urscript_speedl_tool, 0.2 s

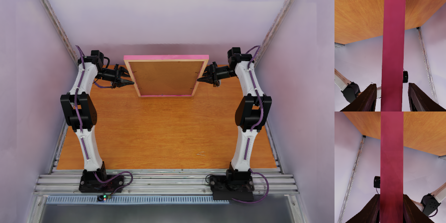R 162 721 616, -90 42 10, 2 26 -97, 20. L -172 739 617, 90 42 11, -1 -23 97, 34. Camera 967, 1 86 51, 100 -1 0

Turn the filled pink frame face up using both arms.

speedl(in_tool([0.000, 0.000, 0.000, 0.00, 0.00, 0.00]), a=5) # right
rq_move(255) # right
speedl(in_tool([0.002, -0.003, -0.001, 0.02, 0.03, -0.01]), a=5) # left
rq_move(162) # left
